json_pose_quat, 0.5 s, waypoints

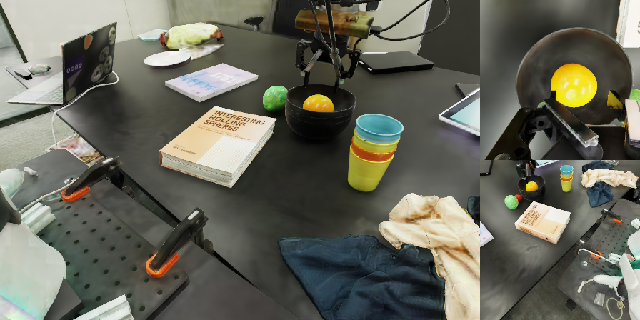R 690 -28 121, -1 7 -100, -23 97 7, 70. Camera 53 -320 401, 60 53 -59, 65 -76 -2
{"arm": {"position": [0.690, -0.028, 0.121], "rotation": [0.001, -0.118, 0.993, 0.034], "gripper": 0.070}}

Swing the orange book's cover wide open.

{"arm": {"position": [0.539, -0.011, 0.143], "rotation": [-0.023, -0.119, 0.975, 0.184], "gripper": 0.040}}
